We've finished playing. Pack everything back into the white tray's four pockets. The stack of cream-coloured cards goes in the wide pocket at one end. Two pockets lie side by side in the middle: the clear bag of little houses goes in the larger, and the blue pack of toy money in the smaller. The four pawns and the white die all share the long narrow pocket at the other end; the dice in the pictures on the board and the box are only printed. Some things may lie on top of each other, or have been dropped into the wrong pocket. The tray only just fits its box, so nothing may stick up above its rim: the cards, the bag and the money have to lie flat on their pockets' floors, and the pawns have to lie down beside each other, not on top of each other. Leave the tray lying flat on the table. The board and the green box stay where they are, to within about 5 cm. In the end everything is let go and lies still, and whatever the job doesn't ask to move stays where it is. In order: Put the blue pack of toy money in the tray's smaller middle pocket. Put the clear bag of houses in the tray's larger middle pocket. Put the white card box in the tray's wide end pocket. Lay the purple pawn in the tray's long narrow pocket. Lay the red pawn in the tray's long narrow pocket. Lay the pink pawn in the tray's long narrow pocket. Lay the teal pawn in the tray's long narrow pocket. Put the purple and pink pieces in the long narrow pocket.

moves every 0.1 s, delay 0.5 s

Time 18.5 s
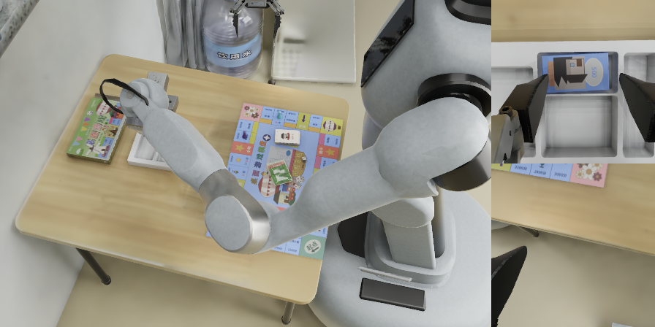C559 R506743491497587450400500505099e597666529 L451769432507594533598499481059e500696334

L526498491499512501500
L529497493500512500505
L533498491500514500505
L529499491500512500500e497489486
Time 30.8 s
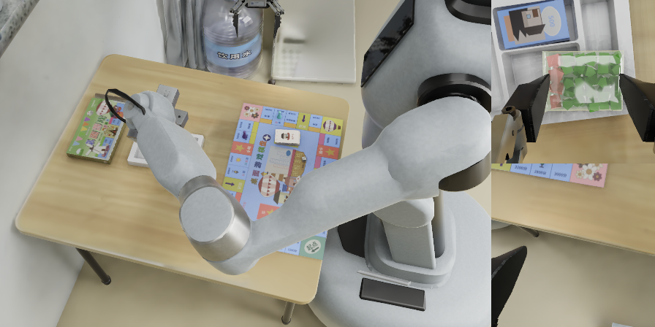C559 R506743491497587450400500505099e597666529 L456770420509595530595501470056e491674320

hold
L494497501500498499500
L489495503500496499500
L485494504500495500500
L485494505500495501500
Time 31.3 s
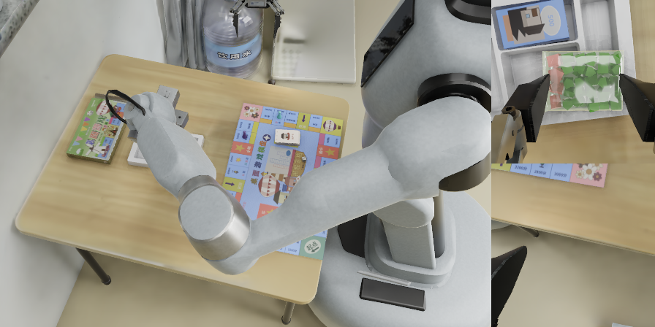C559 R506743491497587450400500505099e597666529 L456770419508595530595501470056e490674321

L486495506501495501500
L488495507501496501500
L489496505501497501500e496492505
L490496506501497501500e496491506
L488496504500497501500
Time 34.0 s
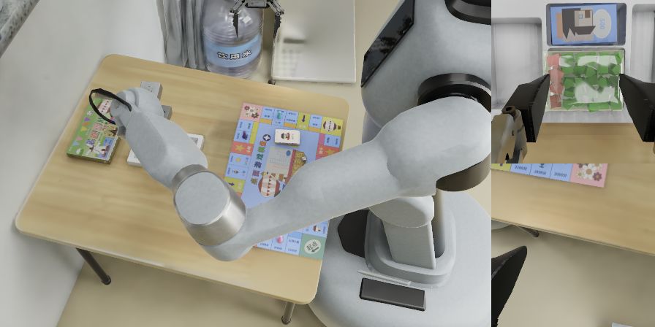C559 R506743491497587450400500505099e597666529 L447769422505595531598500482056e489672325

L500502499499500500505
L500502499
L500502498
hold
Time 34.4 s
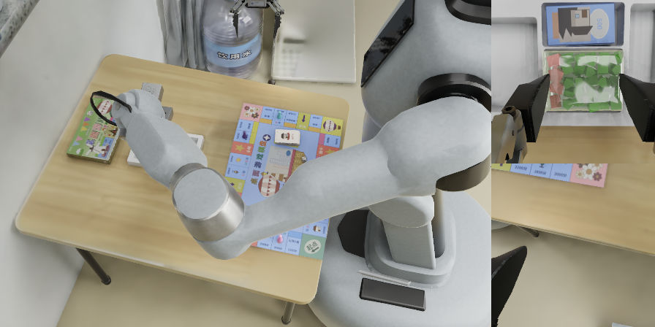C559 R506743491497587450400500505099e597666529 L448770422506595531598500482056e488670326

hold
hold
hold
hold
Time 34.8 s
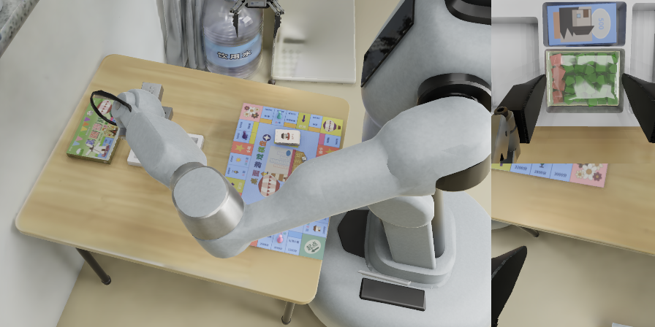C559 R506743491497587450400500505099e597666529 L448770422505595531598500482062e488670326

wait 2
R504504489 L500485500
R508508479501500500500 L500470500501499500500
R508507481 L499473502
R509507480501500500494 L501474502502499500500
R509509476501501500494e503490502 L504469501502498500500
R513511469e502492502 L499460502503498501500e497475488
R509507479501499499500 L500472503e497477494
R509507478501499500495 L501477492501499501500
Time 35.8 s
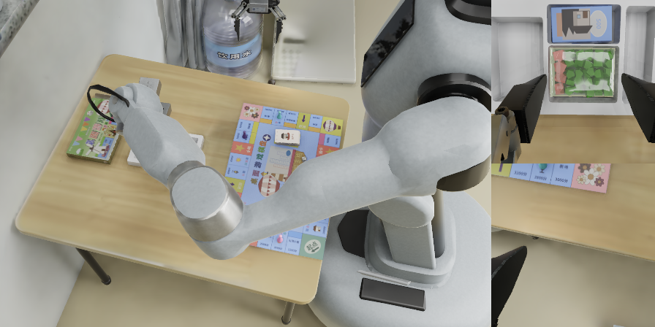C559 R507745487497587451400500505099e598665529 L447764421505595531599500484062e487667324

R509510473502500500495 L505475483501498499500
R514512467 L504468482502497500500
R509506477 L504477492
R509506478500499500494 L506490484502500500500
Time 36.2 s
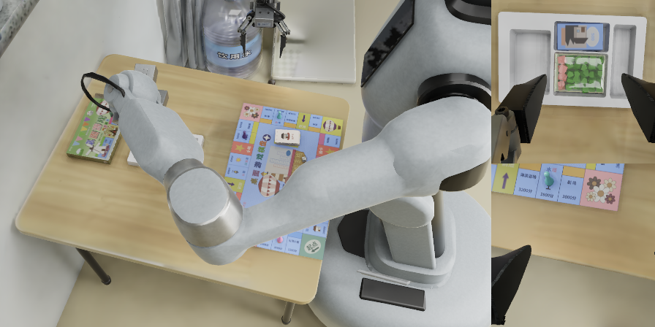C559 R511748478497588452400500506093e599663530 L448752422504594533599500486062e487661319

R508509475501500500494 L509496472502499499500e511485471
R513511467501500500500 L507495464502497500500e514481466
R509507476 L506495479
R510507476 L508498479501499500500
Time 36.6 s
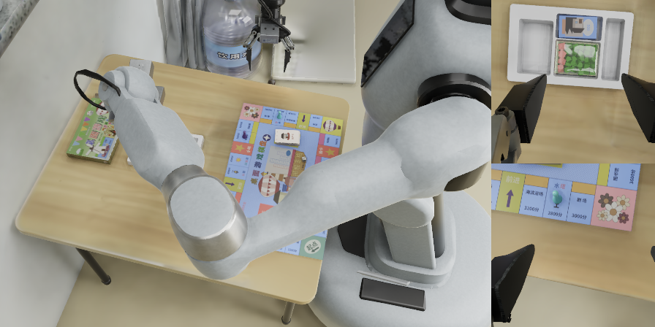C559 R514752468497589454400500507089e600664529 L448742416503594535600500490062e489654311

R509509474501500500500 L509499472502499500500
R513511468 L507499464502498500500e520489469
R509506476 L507499479e512486482
R509507477501499499500 L507498479502499500500
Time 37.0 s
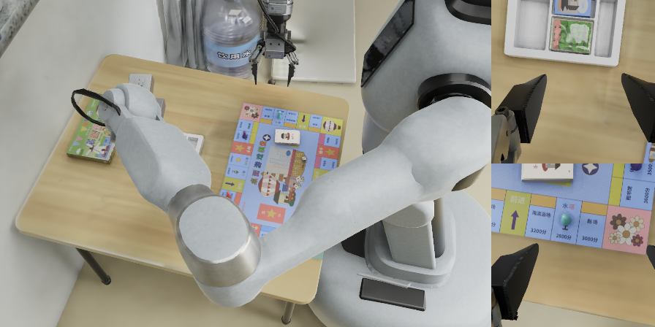C559 R517755460496590456400499508083e599666529 L450740405502593537600500493062e493649301

R509510475 L508499472502498500500
R511511467500500500500 L508501464502497500500
R508508478 L507499479
R508507481 L507499478501499500500e516492484
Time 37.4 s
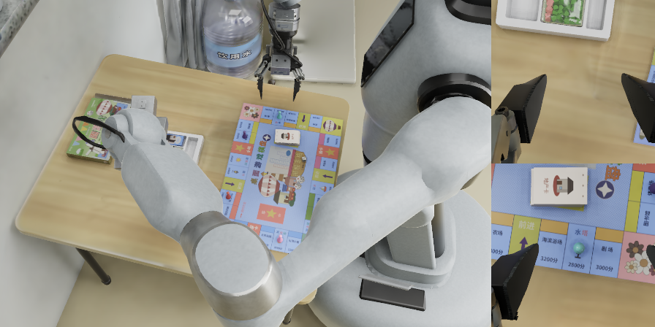C559 R520759450496590457400499508083e598670528 L453740393502592539600500495062e499646291

R506509484 L508498473502498500500e521492480
R509511480501500499500 L507499465502497500500
R506507486 L506499478
R503502491 L506499479502499501500
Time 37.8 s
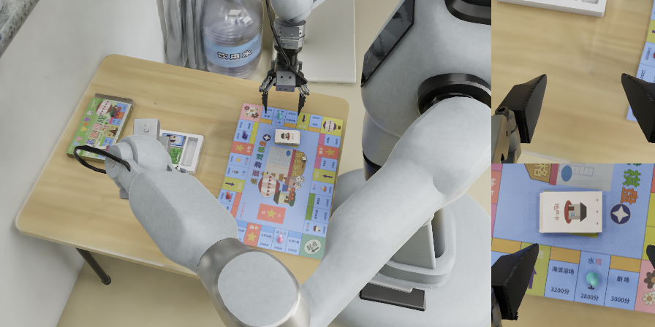C559 R523763441496591459400500509083e596675526 L455740381501591541600500499062e506644281

L508498472502498501500
L509500464502497500500
L506499480
L505500478501498500500
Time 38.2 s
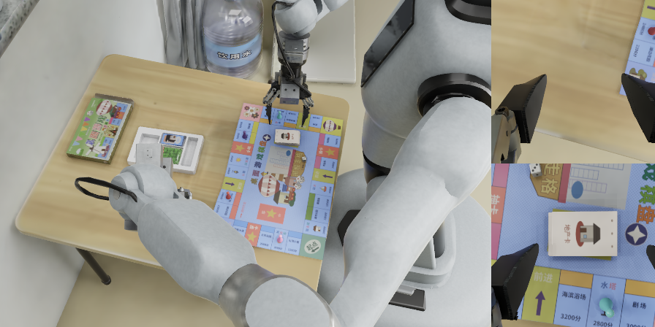C559 R526767435496591460400500509083e595679524 L457740370499590543600500502062e515643274

L507498471502498500500
L507500464502497500500
L504499478
L504500478501498500500
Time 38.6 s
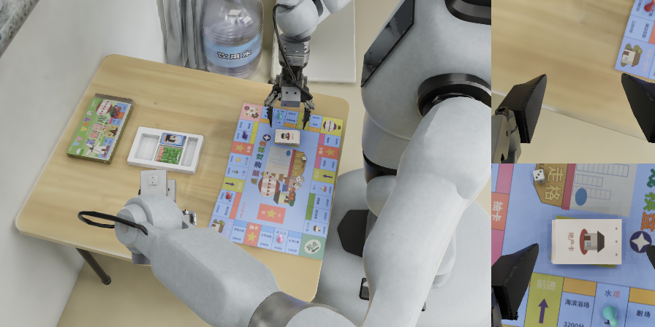C559 R526767434497591460400500509083e595680523 L460740358498589545600500505062e525643267

L505500473502498501500
L505502470502497500500
L504501477
L502501487
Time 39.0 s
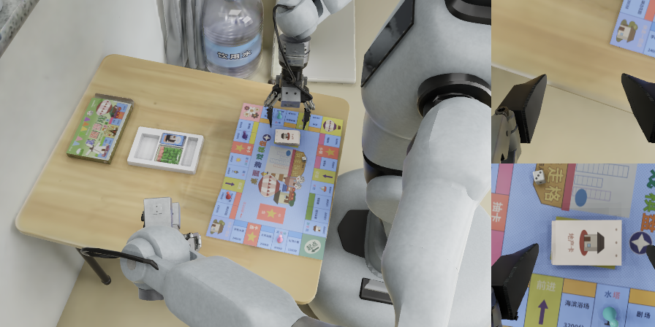C559 R526767434497591460400500509083e595680523 L462740346496588546600500508062e534643262

L502503489501499501500
L502504489
L502505487
L502504491501499500500
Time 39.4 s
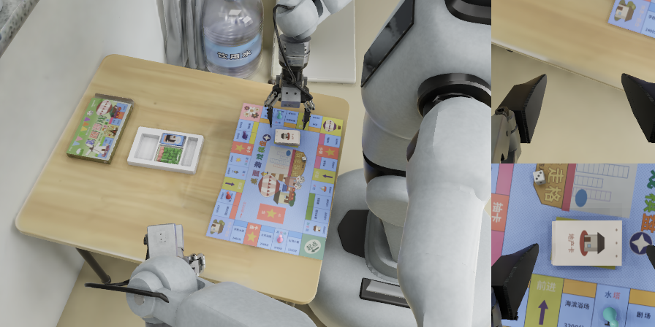C559 R526767434497591460400500509083e595680523 L464740336495587548599500510062e542644259

L502504492
L502504492
L502503493
L502504493500499500500
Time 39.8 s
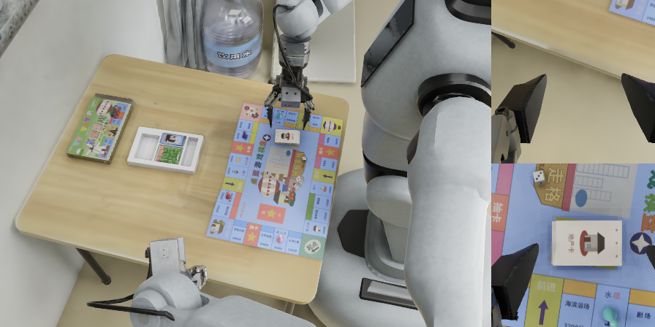C559 R526767434497591460400500509083e595680523 L465741331494587549599501511062e546644257

L502503495
L501502497
hold
hold
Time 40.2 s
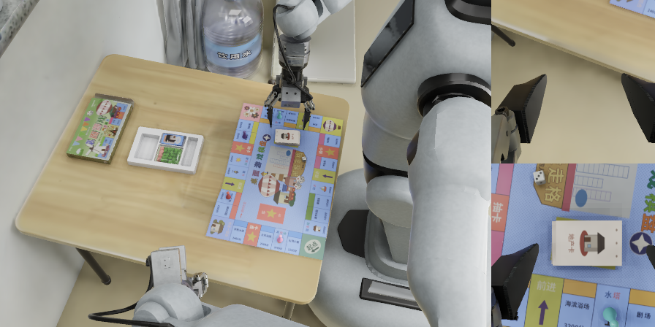C559 R526767434497591460400500509083e595680523 L465742328494587550599501512062e547644257

hold
R501505499
R502511497
R503509498
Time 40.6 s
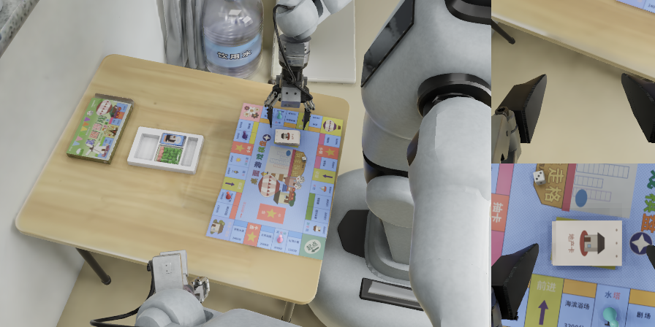C559 R526767434497591460400500509083e595680523 L466743327493587550599501512062e548644257

R502509500
R499509501
R501510501
R500507501
R500506501
R499507501
